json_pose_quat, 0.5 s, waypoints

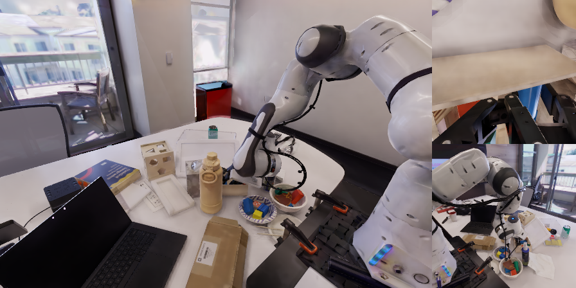R 578 -31 32, 41 16 -90, 58 72 39, 32. Camera 44 530 667, 65 -60 -48, -67 -74 1
{"arm": {"position": [0.578, -0.031, 0.032], "rotation": [0.168, 0.344, 0.912, 0.149], "gripper": 0.032}}

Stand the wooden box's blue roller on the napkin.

{"arm": {"position": [0.581, -0.029, 0.029], "rotation": [0.170, 0.336, 0.914, 0.152]}}
